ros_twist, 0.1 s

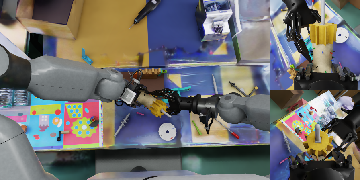R 339 -50 216, 21 86 -46, 63 24 74, 77. L 354 -23 198, 4 -46 -89, -80 51 -31, 50. Camera 136 23 1135, 26 -1 -96, -3 -100 0

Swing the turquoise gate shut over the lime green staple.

right_twist: {linear: {x: 0.016, y: -0.086, z: 0.016}, angular: {x: 0.00, y: 0.00, z: 0.00}}
right_gripper: {position: 0.078}
left_twist: {linear: {x: 0.000, y: 0.000, z: 0.000}, angular: {x: 0.00, y: 0.00, z: 0.00}}
left_gripper: {position: 0.008}
